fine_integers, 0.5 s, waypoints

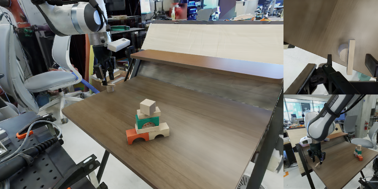R 634 265 54, 1 0 -100, -87 -49 -1, 61. Camera 288 -391 334, 56 69 -45, 74 -66 -9
63420,26471,5354,-27037,15901,-179,6135

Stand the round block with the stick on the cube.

63319,26453,2423,-26996,15967,-74,6066
